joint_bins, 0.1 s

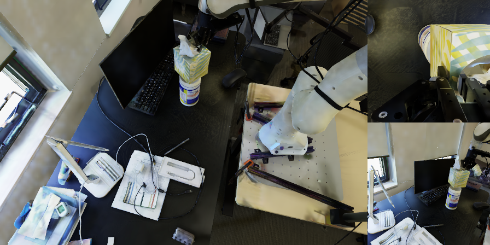R joints -6 -17 -23 -134 3 120 13, 417 -206 363, 9 13 -99, 66 74 16, 18. Camera 340 475 1015, 10 -44 -89, -98 -22 0

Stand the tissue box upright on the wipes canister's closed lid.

128 129 128 126 128 131 128 51
